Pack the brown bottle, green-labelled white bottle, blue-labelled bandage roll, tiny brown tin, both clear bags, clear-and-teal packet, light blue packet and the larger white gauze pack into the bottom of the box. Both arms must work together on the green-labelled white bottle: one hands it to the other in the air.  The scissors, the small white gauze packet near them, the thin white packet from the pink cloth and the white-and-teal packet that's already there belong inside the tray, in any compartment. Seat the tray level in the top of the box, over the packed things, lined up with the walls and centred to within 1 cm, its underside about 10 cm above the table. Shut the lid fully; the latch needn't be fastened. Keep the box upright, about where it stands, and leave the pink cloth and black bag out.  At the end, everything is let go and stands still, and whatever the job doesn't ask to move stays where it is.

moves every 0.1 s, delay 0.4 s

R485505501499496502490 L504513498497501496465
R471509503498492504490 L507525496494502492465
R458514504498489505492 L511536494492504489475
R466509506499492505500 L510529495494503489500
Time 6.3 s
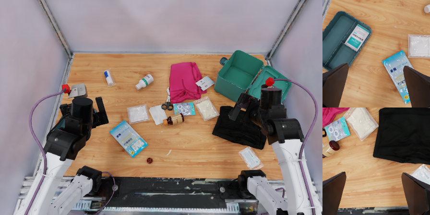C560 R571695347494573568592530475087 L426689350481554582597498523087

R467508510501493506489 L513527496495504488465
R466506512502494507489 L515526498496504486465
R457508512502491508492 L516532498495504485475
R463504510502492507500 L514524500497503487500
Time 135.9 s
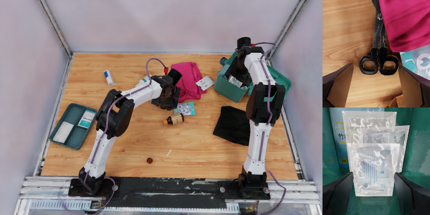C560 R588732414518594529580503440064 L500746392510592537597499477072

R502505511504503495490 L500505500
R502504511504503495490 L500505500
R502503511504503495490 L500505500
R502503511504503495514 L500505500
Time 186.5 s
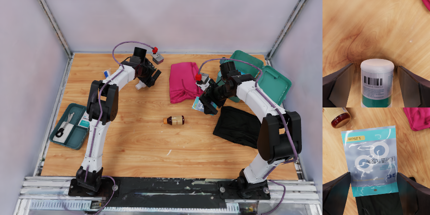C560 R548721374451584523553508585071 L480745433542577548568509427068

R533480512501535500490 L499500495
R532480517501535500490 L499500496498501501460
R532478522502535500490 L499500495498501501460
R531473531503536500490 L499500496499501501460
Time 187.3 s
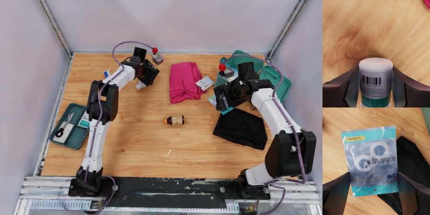C560 R563713373471586542590510543071 L480745432542578547567508427044

R530476549503537501490 L500499498
R530474548504537501490 L500499498
R531474547504537501490 L500499498
R533474546504537501490 L500499498
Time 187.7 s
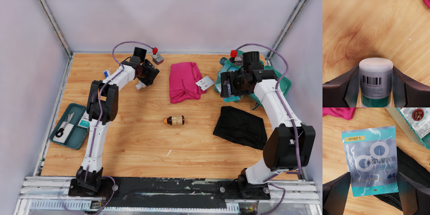C560 R570707386485585551599510513071 L480745432542578547567508427044

R534475545504537500490
R533479541503536500490
R531482537502535500490
R528492528500531499490
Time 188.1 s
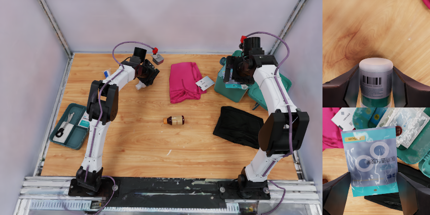C560 R574702398496584554599512489071 L480745432542578546567508426044

R527500521498528499490
R523512511495523498490
R520519506494520498490
R518523502494516497490
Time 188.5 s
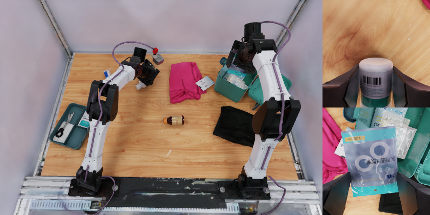C560 R579697411509583554592514463071 L480745432542578546567508426044

R517523502495513497490
R516522504497511497490
R515524505497509496490
R515533505496508496490
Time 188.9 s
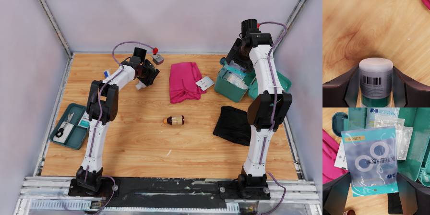C560 R582704414517588544584511447071 L480745432542578547567508426044

R515541507496508496490
R515544508497507496490
R514539511500507496490
R515529513502507495490
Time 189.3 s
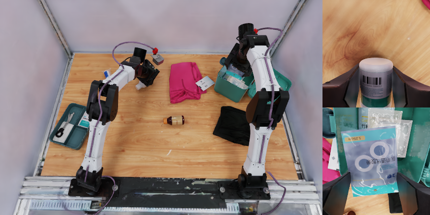C560 R582710413517590539583508444071 L480745432542578546567508426044

R514525512503506495490
R514521512503506495490
R513518510503506495490
R513513511504506495490
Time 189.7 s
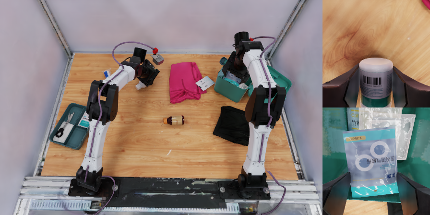C560 R582723412518593532582504443071 L480745432542578546567508426044

R514510511504506495490
R513510510503506496490
R513510510503506496490
R513511509503506496490
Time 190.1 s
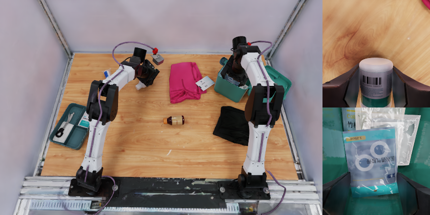C560 R582728412518593531582503443071 L480745432542578546567508426044

R513511508503506496490
R513508508503506495490
R513505509503506496490
R513503509503506496490
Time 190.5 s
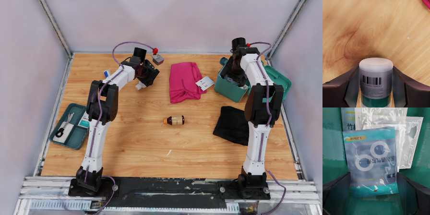C560 R582730413518593531582503443071 L480745431542578546567508426044

R513503508503506495490
R513503508503506495514
R513502508503506496513
R513502508503506496513
